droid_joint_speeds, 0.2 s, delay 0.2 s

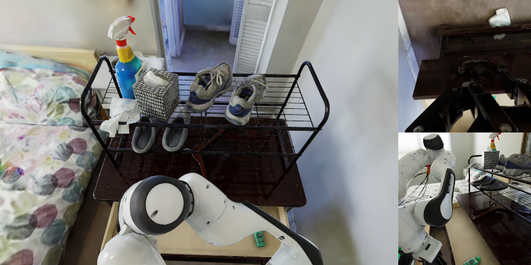R joints -139 -62 103 -163 113 109 -130, 221 -264 -30, 34 1 -94, -5 100 -1, 32. Camera 133 13 903, 60 5 -80, 11 -99 1

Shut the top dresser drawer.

[-0.04, -0.04, 0.15, 0.09, 0.10, 0.08, 0.05, 1.00]
